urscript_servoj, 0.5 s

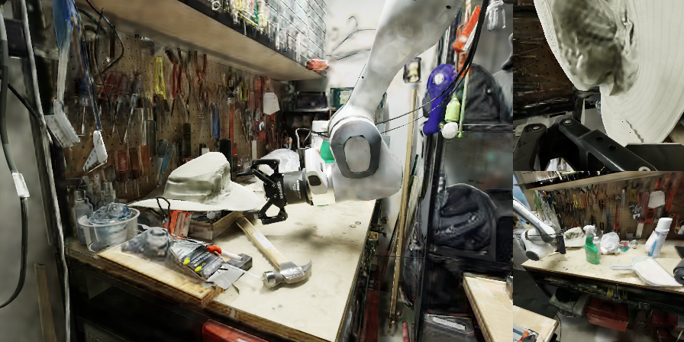R joints -5 16 -6 -138 153 121 106, 645 -45 95, 97 19 -17, -19 5 -98, 88. Camera 318 494 268, 46 -87 -18, -89 -46 -1
servoj([-0.0826, 0.2864, -0.1130, -2.4158, 2.6710, 2.1132, 1.8556])
rq_move(0)

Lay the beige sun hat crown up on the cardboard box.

servoj([-0.1109, 0.1156, -0.1418, -2.6063, 2.5856, 2.0662, 1.8742])
